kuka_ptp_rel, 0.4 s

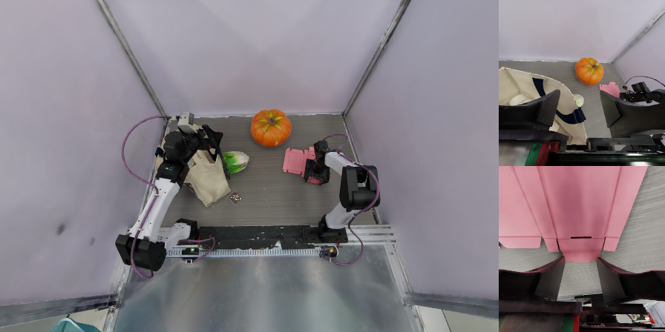R joints 1 94 53 -40 3 15, 272 -300 15, 16 -5 -99, -25 -97 1, 67. L joints -11 59 57 -5 12 -20, 347 184 326, 91 -40 -13, -33 -87 37, 88. Camera -170 16 951, 50 2 -87, -1 -100 -3

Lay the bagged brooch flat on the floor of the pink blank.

R: PTP_REL {A1 5.59, A2 -3.62, A3 -3.60, A4 -0.09, A5 0.29, A6 1.21}
R: GRIP(56.1)
